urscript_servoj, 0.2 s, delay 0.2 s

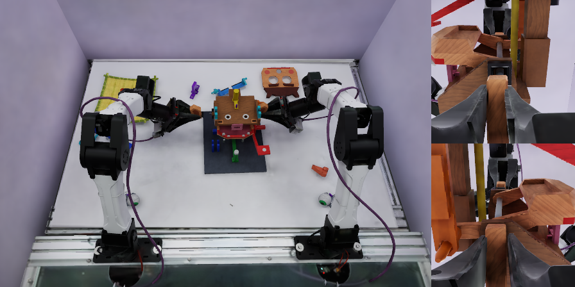R joints 2 124 93 -57 -60 92, 412 -122 130, -2 87 -49, -100 -2 -1, 16. L joints -5 118 83 -42 60 -106, 405 103 131, 3 -87 -49, 100 5 -2, 16. Camera -164 54 954, 49 -2 -87, -2 -100 1
servoj([0.0350, 2.1601, 1.6308, -0.9864, -1.0554, 1.6071]) # right
rq_move(205) # right
servoj([-0.0953, 2.0532, 1.4549, -0.7246, 1.0482, -1.8565]) # left
rq_move(205) # left

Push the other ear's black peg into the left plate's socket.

rq_move(255) # right
servoj([-0.1163, 2.0491, 1.4512, -0.6857, 1.0415, -1.8972]) # left
rq_move(255) # left
